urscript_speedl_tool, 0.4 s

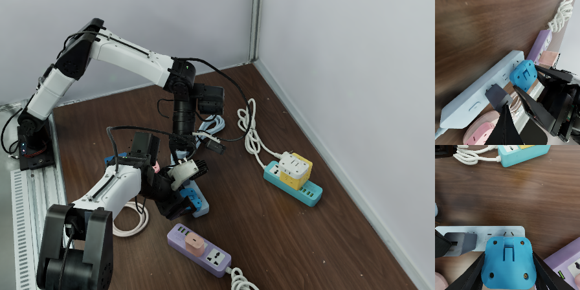R -74 841 607, 54 79 28, 45 1 -89, 65. L -88 820 689, -5 73 -68, 2 -68 -73, 0. Camera 896, 0 73 69, 100 0 0

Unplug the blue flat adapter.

speedl(in_tool([0.039, -0.009, -0.022, 0.05, 0.11, 0.06]), a=5) # right
rq_move(191) # right
speedl(in_tool([0.002, -0.002, 0.000, 0.01, 0.02, 0.00]), a=5) # left
rq_move(255) # left
